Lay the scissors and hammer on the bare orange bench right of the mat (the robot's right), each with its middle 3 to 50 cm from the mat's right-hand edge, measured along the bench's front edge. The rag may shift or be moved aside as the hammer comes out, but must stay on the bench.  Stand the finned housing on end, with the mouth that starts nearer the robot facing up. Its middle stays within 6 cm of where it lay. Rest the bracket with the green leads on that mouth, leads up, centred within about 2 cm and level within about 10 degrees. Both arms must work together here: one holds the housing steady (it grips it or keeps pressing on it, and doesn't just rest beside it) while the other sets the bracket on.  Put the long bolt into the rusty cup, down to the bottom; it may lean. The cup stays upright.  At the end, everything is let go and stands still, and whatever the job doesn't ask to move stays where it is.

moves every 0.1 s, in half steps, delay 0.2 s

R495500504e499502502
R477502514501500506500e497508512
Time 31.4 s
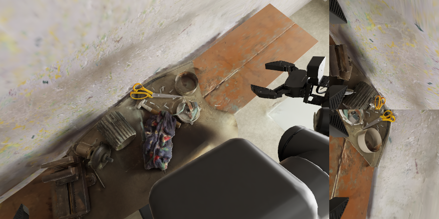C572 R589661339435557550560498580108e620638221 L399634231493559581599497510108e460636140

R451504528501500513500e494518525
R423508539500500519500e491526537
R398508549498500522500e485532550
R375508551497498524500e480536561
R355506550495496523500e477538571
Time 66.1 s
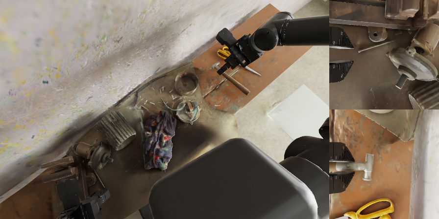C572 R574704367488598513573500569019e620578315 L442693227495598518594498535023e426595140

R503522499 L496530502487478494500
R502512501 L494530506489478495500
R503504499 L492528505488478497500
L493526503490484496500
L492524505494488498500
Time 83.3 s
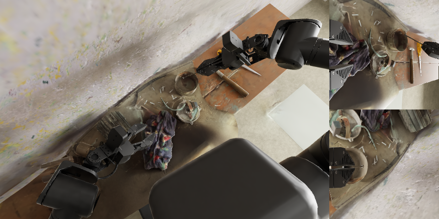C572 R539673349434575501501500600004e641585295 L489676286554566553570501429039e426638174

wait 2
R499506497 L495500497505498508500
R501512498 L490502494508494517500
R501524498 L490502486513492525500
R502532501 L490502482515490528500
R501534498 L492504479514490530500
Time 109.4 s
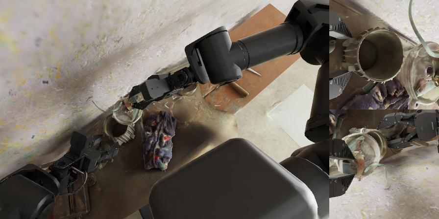C572 R471656307432573493461471587028e598589325 L448686277523584550591500459062e406601172

R459496464505492496490e435486506
R475498480504496498490e461492502
R491502492e483496501
hold
hold
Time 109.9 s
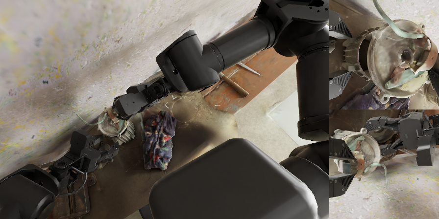C572 R460655298434575491454469583028e581586328 L448686277523584550591500459062e406601172

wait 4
R499504502
R499510502
R500520500
R503526499
R503530499
R502528501
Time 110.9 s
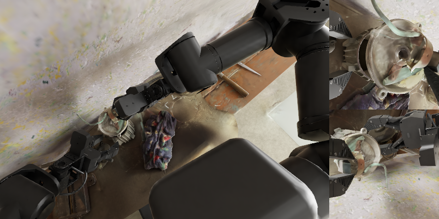C572 R460657298434575492454469583028e580587328 L448686277523584550591500459062e406601172

R503526499
R501522498
R501518498
R501516498
R501514498
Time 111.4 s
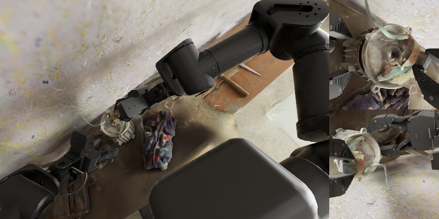C572 R460663299434575491454469583028e580590328 L448686277523584550591500459062e406601172

R501514498
R501508498
R501506498
R503504499500500500514
R503504499500500500511
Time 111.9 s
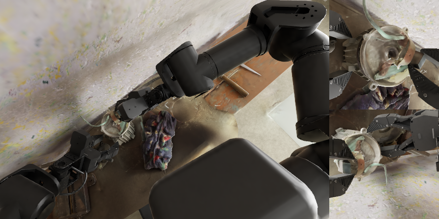C572 R459665298434575491454469583028e580591328 L448686277523584550591500459062e406601172

R503504499499500497509
R506506499
hold
hold
hold
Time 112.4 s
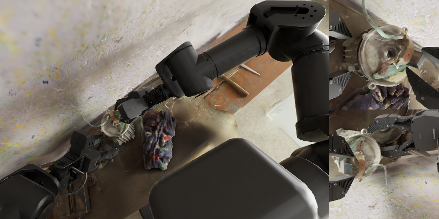C572 R460665298435575491453469583037e580591328 L448686277523584550591500459062e406601172

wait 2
R503494499
R504488498
R505478496 L500500500500500500524
R508474495 L500500500500500500524
R509472496 L500500500500500500520
R511472498 L500500500500500500508
R515474502501500503508 L498494496
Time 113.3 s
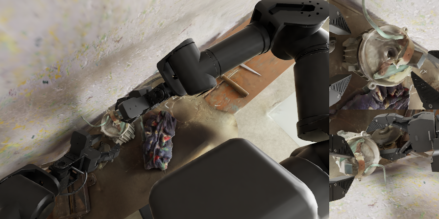C572 R461662298435576491453470583037e581589328 L448686277523584550591500459080e406601172

R517478506501500503508 L497488493
R521482508500500500513 L496480491
R520482510500498500509 L496476488
R521484511500498500514 L494474487
R521486511502500501510 L494474487
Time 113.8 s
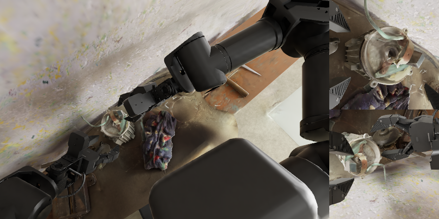C572 R466657299435575491453469583048e586586328 L447684275522584550591500459085e406598170

R515492507502500501507 L497484493
R513494506500500500510 L497486493
R515494507500500500508 L498482492
R515492507500500500506 L496482491
R514492504500500500510 L497484493
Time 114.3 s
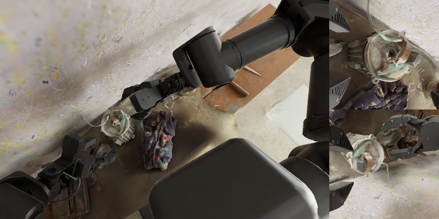C572 R470654302435575491453469583062e592585327 L446680273522584550591500459085e406591168

R513492506500500500509 L497484493
R513494506500500500507 L497484493
R510494506 L499486494
R510496504500498500509 L499488494
R508496503499498502508 L500490496
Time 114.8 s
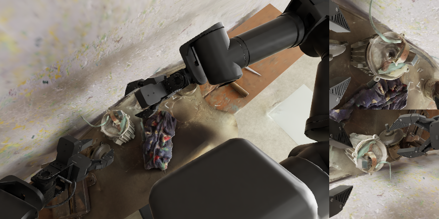C572 R473653304435575492454469583074e596584326 L445676271522584550591500459085e407586166

R508496503499500502506 L499490494
R509496501 L500490496
R509496501 L500492496
R506496502 L500494496
R504498500 L499494497
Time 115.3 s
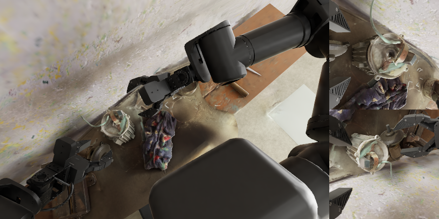C572 R475652305434575491453469583082e599583326 L444674270522584550591500459085e408583164

R506498499500500500508
R506498499500500500508
R504498500500500500507
R506498502
R506498502
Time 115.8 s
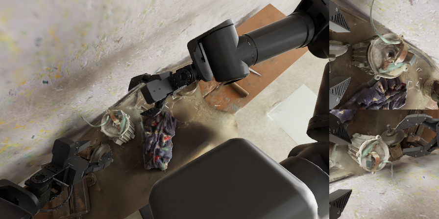C572 R476651305434575491454469583088e600583325 L444673269522584550591500459085e408582164

R504496500
R504496500
R504496500
R504498500
R506498499
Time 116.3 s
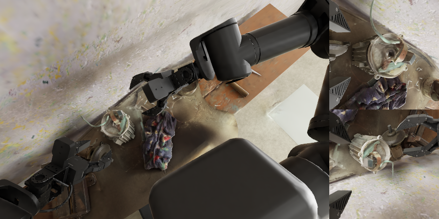C572 R477651306434575491454469583090e602583325 L444673269522584550591500459085e408582164

R504498498
hold
hold
hold
hold
